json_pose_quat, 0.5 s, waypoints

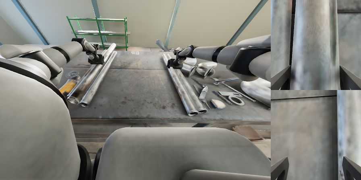R 684 -269 121, 63 4 -77, -2 -100 -7, 65. L 686 350 147, 65 -1 -76, -2 -100 0, 57. Base. Camera 64 59 462, 70 -2 -72, 0 -100 2
{"right": {"position": [0.684, -0.269, 0.121], "rotation": [0.027, -0.942, 0.023, -0.334], "gripper": 0.065}, "left": {"position": [0.686, 0.350, 0.147], "rotation": [0.004, 0.938, -0.011, 0.347], "gripper": 0.057}, "base": [0.000, 0.000, 0.000]}

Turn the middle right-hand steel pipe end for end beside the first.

{"right": {"rotation": [0.027, -0.940, 0.024, -0.338], "gripper": 0.066}, "left": {"rotation": [0.008, 0.938, -0.010, 0.348], "gripper": 0.015}, "base": [0.000, -0.024, 0.000]}
